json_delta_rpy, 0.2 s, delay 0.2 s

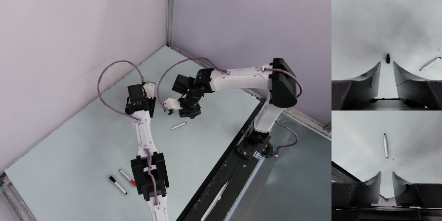R 298 -186 92, 12 21 -97, 86 -51 0, 35. L 479 -82 54, 29 -55 -78, -89 -46 -1, 37. Camera 110 202 834, 33 -38 -86, -76 -65 0

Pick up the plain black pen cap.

{"left": {"position": {"x": -0.1, "y": -0.1, "z": -1.3}}}
